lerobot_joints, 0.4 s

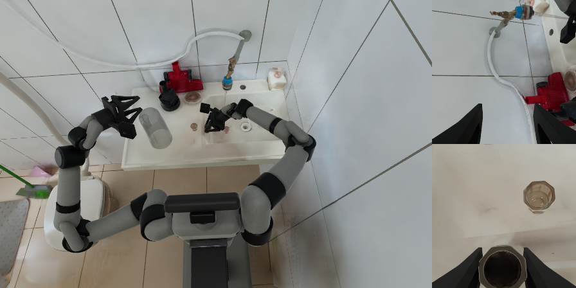R joints -69 39 -70 -90 49 26 -52, 459 3 66, -9 68 -73, 98 -7 -20, 34. L joints 35 80 105 -129 56 -10 -63, 332 208 428, 66 -70 -26, -29 8 -95, 41. Camera -142 -41 1028, 47 1 -88, -3 -100 -2
{"right_j1.pos": -69.4, "right_j2.pos": 38.9, "right_j3.pos": -70.1, "right_j4.pos": -89.6, "right_j5.pos": 48.8, "right_j6.pos": 26.1, "right_j7.pos": -51.5, "right_grip.pos": 38, "left_j1.pos": 34.9, "left_j2.pos": 79.6, "left_j3.pos": 105.0, "left_j4.pos": -128.9, "left_j5.pos": 56.3, "left_j6.pos": -9.8, "left_j7.pos": -63.2, "left_grip.pos": 46}

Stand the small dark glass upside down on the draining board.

{"right_j1.pos": -73.9, "right_j2.pos": 44.6, "right_j3.pos": -66.0, "right_j4.pos": -99.1, "right_j5.pos": 67.6, "right_j6.pos": 32.5, "right_j7.pos": -54.7, "right_grip.pos": 0, "left_j1.pos": 38.0, "left_j2.pos": 77.8, "left_j3.pos": 100.9, "left_j4.pos": -133.2, "left_j5.pos": 65.9, "left_j6.pos": -5.2, "left_j7.pos": -51.1, "left_grip.pos": 46}
